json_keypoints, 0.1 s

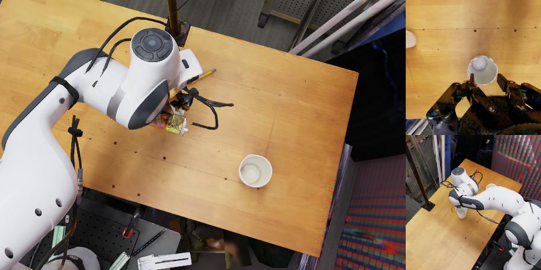R 532 -82 177, -2 0 -100, -8 100 0, 47. Camera 321 -256 1063, 19 6 -98, 39 -92 2
{"arm": {"points": [534.3, -82.0, 296.7, 534.4, -115.5, 176.6, 528.8, -48.5, 176.8]}}

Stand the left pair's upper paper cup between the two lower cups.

{"arm": {"points": [536.5, -82.5, 266.6, 538.6, -116.1, 146.5, 533.1, -48.4, 146.6]}}
